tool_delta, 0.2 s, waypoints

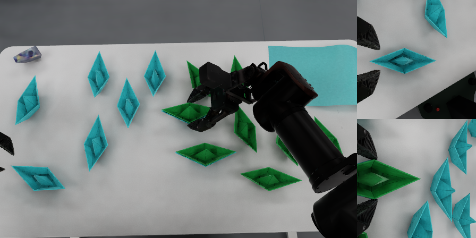R 24 832 393, -67 75 0, 1 1 100, 69. L -430 752 232, 38 91 -15, -37 0 -93, 37. Camera 857, 0 91 42, 100 0 0

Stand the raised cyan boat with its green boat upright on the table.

R501501501500500500509 L495502511500500499501
